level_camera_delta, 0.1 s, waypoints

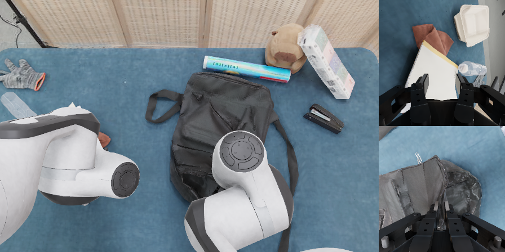R 102 753 136, 6 100 4, -54 7 -84, 7. L -331 778 201, -64 70 31, -62 -71 33, 43. Camera 884, 0 93 36, 100 0 0

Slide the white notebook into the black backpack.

R506457526472500507493 L511523488505526505494
